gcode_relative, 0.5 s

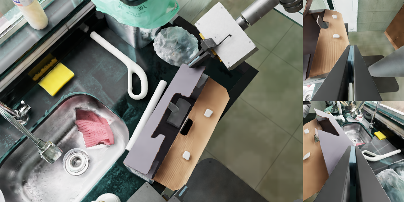R 496 -252 256, 26 78 -57, 95 -32 1, 0. L 310 29 231, -5 -82 -57, -100 6 -1, 0. Camera 357 86 940, 21 -25 -94, -76 -65 0

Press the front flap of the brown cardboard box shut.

T1 G91 G1 X-13.4 Y-3.6 Z-21.4
T2 G91 G1 X-18.8 Y-1.9 Z-21.2 A0.0 B0.0 C-3.0 S0.0
